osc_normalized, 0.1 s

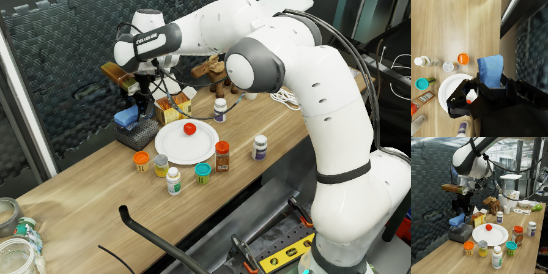R 701 166 140, -1 27 -96, 99 17 4, 54. Camera -209 529 995, 58 -41 -71, -58 -82 0

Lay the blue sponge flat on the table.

[-0.001, -0.001, -0.004, 0.000, 0.000, 0.000, 0.67]
